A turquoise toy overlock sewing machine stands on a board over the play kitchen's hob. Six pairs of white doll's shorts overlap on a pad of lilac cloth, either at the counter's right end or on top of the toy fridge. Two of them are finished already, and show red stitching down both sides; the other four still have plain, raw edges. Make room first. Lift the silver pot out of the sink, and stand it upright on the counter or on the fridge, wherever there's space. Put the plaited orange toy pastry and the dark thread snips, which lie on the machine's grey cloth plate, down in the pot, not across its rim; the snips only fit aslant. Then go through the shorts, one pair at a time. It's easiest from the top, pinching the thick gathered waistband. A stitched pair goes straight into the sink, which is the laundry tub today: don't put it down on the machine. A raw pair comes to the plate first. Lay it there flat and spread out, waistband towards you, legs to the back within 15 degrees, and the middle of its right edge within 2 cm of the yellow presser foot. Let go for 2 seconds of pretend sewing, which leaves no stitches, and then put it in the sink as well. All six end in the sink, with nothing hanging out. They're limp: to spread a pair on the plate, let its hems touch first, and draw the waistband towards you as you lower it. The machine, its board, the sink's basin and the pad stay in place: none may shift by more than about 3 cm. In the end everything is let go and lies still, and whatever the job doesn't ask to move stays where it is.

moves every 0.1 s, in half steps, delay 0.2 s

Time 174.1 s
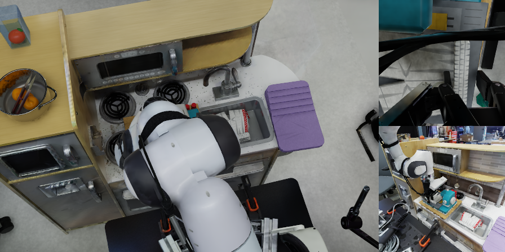C565 R481847385500600500532500405043e501689322

R496464505
R497460502
R497468500
R500478497
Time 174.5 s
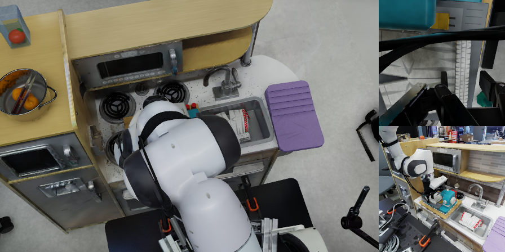C565 R481844386500600501533500406043e501687321

R502488496
R503492498
R503494498
R503494500
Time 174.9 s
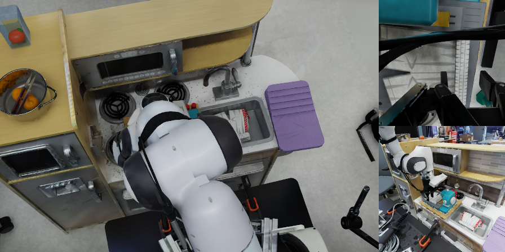C565 R480842386500600500533500406043e501686320

R500494500
R500496500
hold
hold
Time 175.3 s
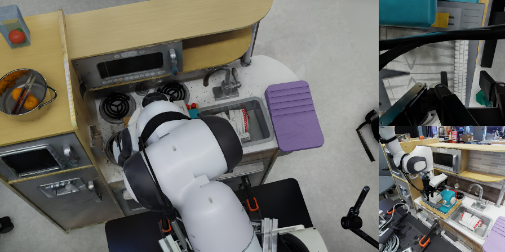C565 R481842386500600500533500405043e501685320

hold
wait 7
R500514503
R498526501
R497538502
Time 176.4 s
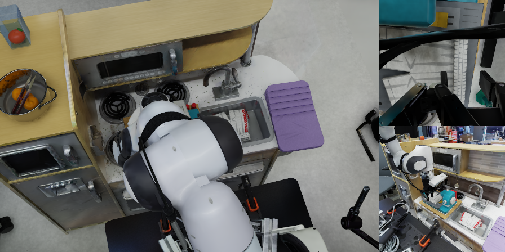C565 R481842386500600500532500405043e501685320

R495548504500498500500
R493544508
R490534513
R486526518
R485520519505498504500
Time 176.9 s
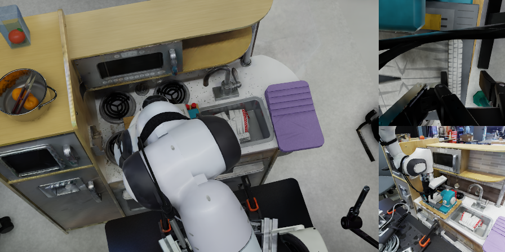C565 R482845384502600498533498405043e501687321

R485518519505498504500
R485518517
R488516514502498503460
R493512511501500502460
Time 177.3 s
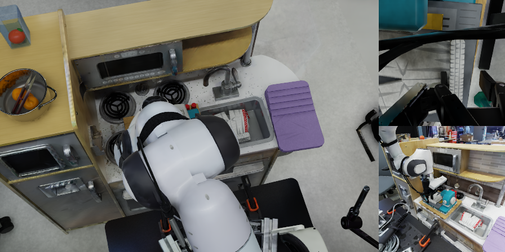C565 R481846385501600500533499406043e500688321

R498508507501500502461
R501506502498500501471
R504508495498500501480
R504508495498500501483
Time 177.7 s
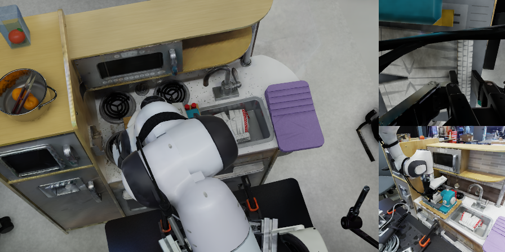C565 R480847387500600501533501406017e500689322

R501486494498500501483
R499466496500500500483
R493418498503500500490
R489374499504500502490
R489328496506500501490
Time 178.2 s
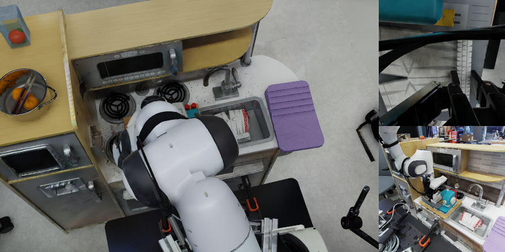C565 R479846388500600502533502406017e500687321

R492302483504500499490
R496290472504502499490
R497292464503502500490
R513300465503504500490
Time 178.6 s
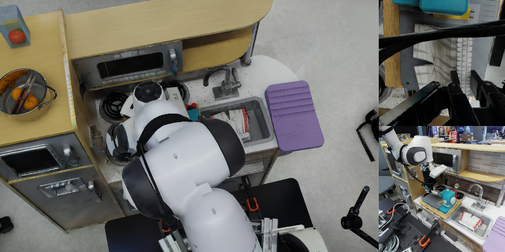C565 R475823393498600507535508406017e503677312

R528310471504504502490
R578356493501506502490
R620402511498508501490
R654452525497510500490
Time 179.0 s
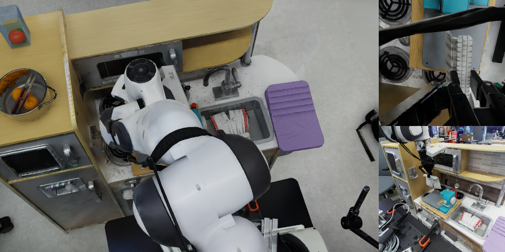C565 R475796396497599512534512407017e511665301

R669484535496508498490
R668498539496506501490
R658502544494504502490
R650502553495504504490
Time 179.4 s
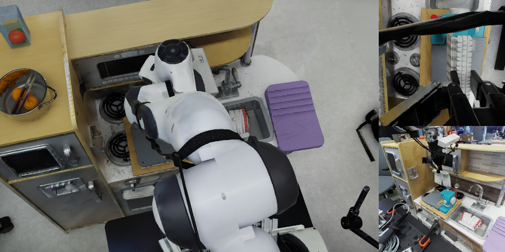C565 R500791404499599514530513405017e519662299

R646502561495504504490
R641512568495506504490
R639520572495506504490
R620548569495506504490
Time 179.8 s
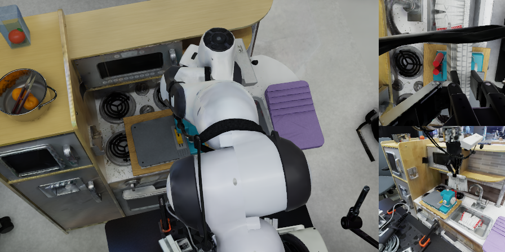C565 R524791413499599514527514405017e523664305

R603574567496504505490
R564604556
R534624550499500506490
R506636544
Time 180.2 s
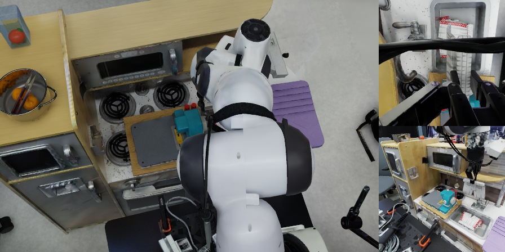C565 R543799422499599513524513404017e526672316

R491640540
R485640537
R484636538505500504490
R487634535505500504490
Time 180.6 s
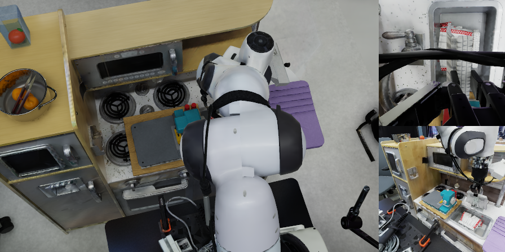C565 R545821426499599513524513404017e527685328

R489632534505500504490
R496616511500500503490
R503598490494500502490
R509576465490500500490
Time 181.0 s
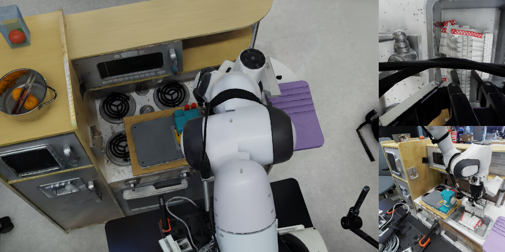C565 R543842428499599513524513404017e527698336

R512560450487500500490
R511556449484500499490
R511556449482500499490
R510558457480500498490
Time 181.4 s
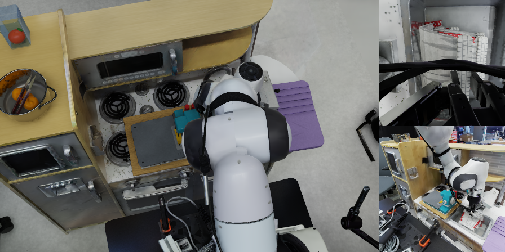C565 R545855422500600507524507403017e527707340

R510560467480500498490
R508554481482500496490
R507548492485500497490
R506528501489500496514
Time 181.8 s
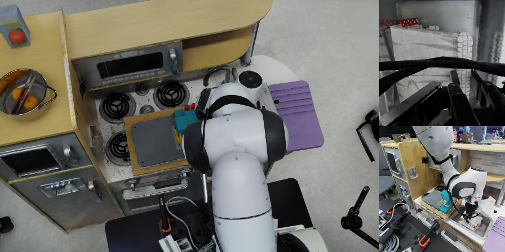C565 R546866415500600498524498403017e527714341

R504510505492500496512
R504496505495500496512
R504488505
R502484503
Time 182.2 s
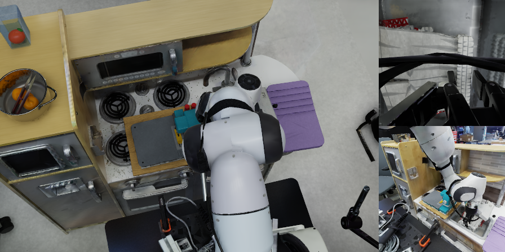C565 R546871414500600495525495403030e527719342

R503484500495502496500
R502486499
R500490497
R498494497
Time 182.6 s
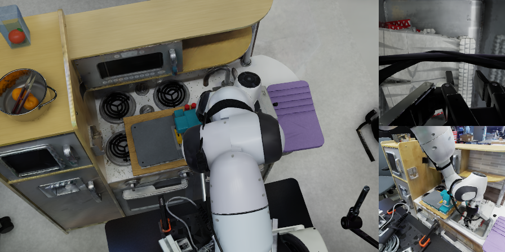C565 R547870415501600494524494403030e526719342

R499496496
R500496497
R500496497
R500496497
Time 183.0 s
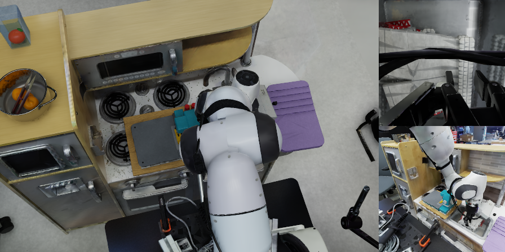C565 R547870415502600493524493403030e525719342

R500498497
R499498496
R499498496
R499498496
R499498496
R499498496
R499498498
R499498498
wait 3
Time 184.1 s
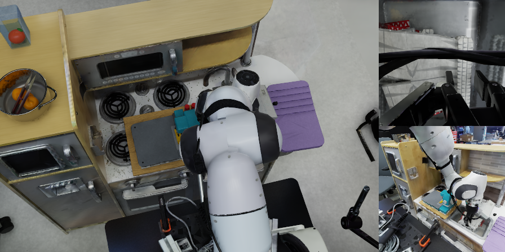C565 R547869415502600493524493403030e525719342

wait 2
R498482501
R498464501
R497426500
R499392498
R500360490
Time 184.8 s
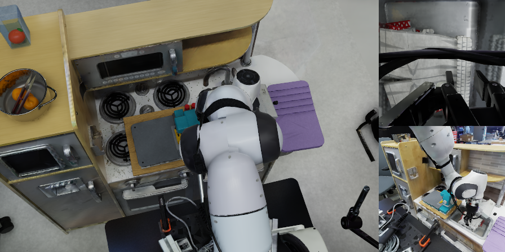C565 R547866415502600494524493403030e525715341

R502340483
R504332466499500498540
R504332454499500498540
R506338439499500498540
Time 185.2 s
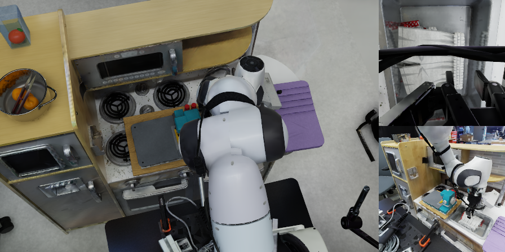C565 R547846416501600494524494403032e525701336

R507340431499500498540
R507354431499502498534
R505366435499502498525
R504396449500502500516
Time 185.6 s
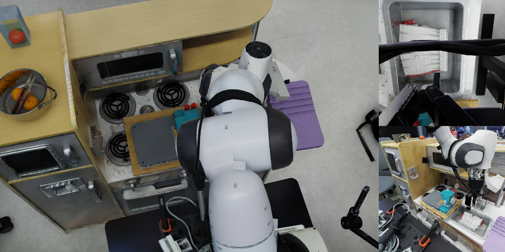C565 R549823409501600494525494403068e525683326

R501424462500502500507
R500456477
R501478489
R502492499
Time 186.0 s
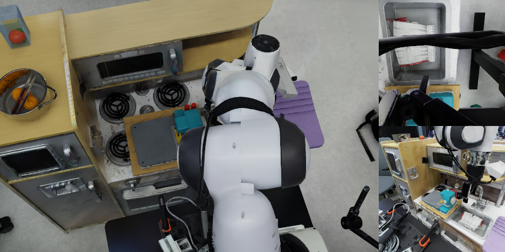C565 R549809403500600493525493403084e526672317

R504498505
R503496508
R505496509
R503496510
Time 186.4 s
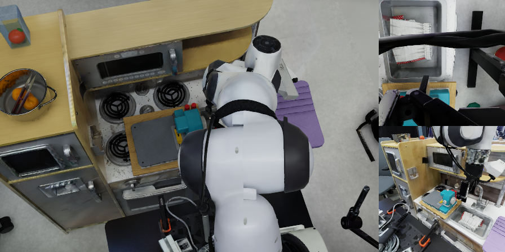C565 R549809401500600493525493403084e526671315

R502498509
R502500509
R503500508
R503502508
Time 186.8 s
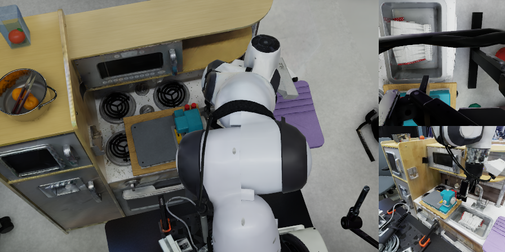C565 R549808402501600493524493403084e525671315

R503502508
R502502506
R502502506
R501504504
R502504503
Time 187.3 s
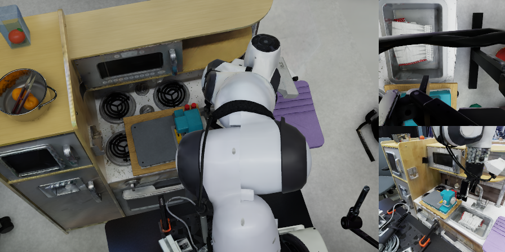C565 R549808402501600494524493403084e525671315

R501504502
hold
hold
hold
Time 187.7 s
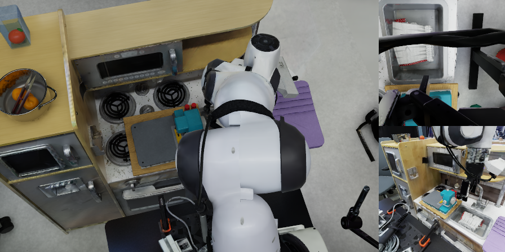C565 R549808403501600493524493403084e525671315

hold
hold
hold
hold
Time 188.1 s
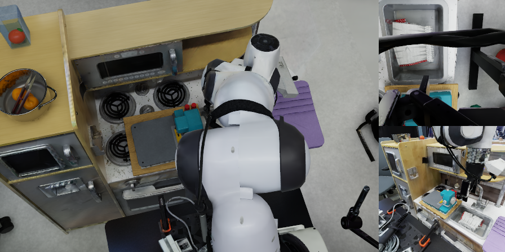C565 R549808403502600493524493403084e525671315

hold
hold
hold
hold
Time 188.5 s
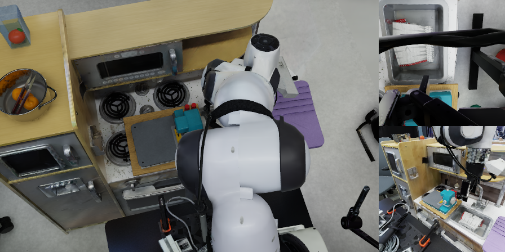C565 R549808403502600493524493403084e525671315

hold
hold
hold
hold
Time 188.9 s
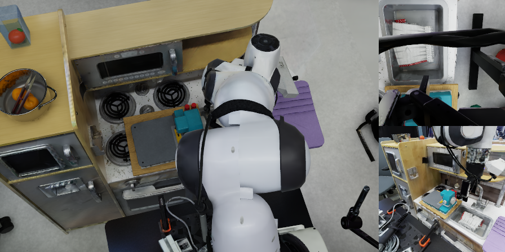C565 R549808403502600493524493403084e525671315

done
